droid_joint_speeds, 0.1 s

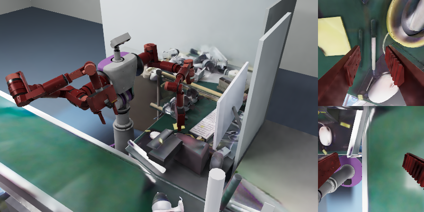R joints 80 32 -32 -115 126 97 50, 288 -413 298, 32 1 -95, 0 -100 -1, 92. L joints -8 98 1 -65 -98 91 -111, 500 -17 60, 1 0 -100, 61 -80 0, 34. Camera 1208 -1304 1229, -46 69 -56, 83 56 0

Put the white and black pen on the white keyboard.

[0.00, 0.00, 0.00, 0.00, 0.00, 0.00, 0.00, 0.00, 0.08, 0.02, 0.07, -0.02, 0.07, -0.05, -0.08, 0.63]
